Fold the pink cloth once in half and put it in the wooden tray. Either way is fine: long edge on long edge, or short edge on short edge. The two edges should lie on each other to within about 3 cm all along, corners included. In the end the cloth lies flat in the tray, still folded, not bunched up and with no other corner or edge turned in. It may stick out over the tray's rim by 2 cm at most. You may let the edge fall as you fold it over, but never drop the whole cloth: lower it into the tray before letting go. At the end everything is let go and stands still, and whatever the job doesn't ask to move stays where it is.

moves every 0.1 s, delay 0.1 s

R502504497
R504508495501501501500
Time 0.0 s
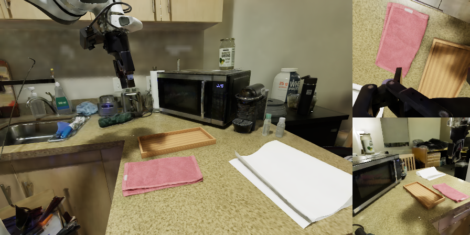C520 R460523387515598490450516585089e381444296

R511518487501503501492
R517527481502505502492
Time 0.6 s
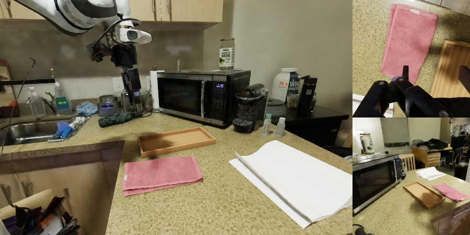C520 R468537377511599491458512590070e383444296

R535558456506510505483
R535561456506511505491
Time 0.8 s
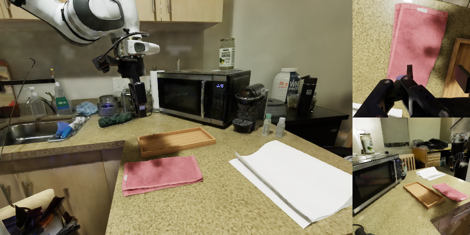C520 R474545370508599493464510593063e385444297

R533563459506510505482
R532564461506510505488
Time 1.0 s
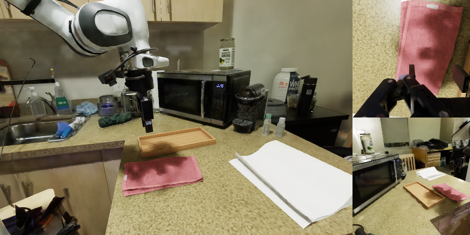C520 R479555363506600495469507595053e389443299

R527560468505508505486
R524555473505507504494
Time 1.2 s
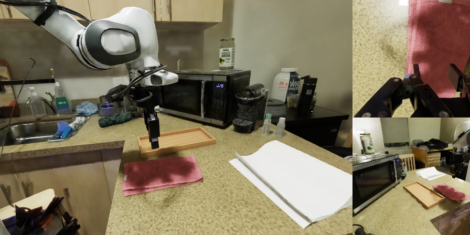C520 R484564357504600496474504596045e394443301

R518542482504505503493
R514531488503503503500
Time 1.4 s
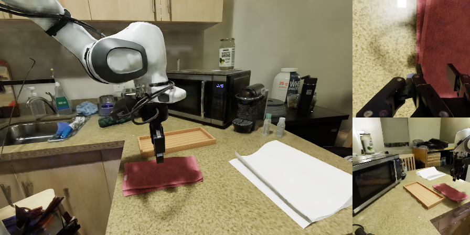C520 R487572353502600498478503597039e400443304

R508517494503501502500
R505507498
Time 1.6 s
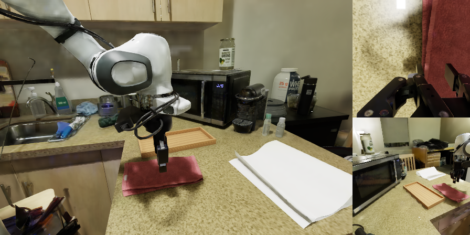C520 R488576352501600498479502598037e403443305

R504500500
R504498501
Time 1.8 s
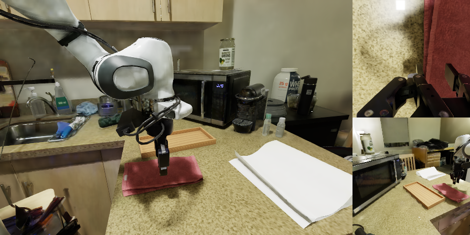C520 R488577352500600498479502598037e404443306

R503497501
R503498500
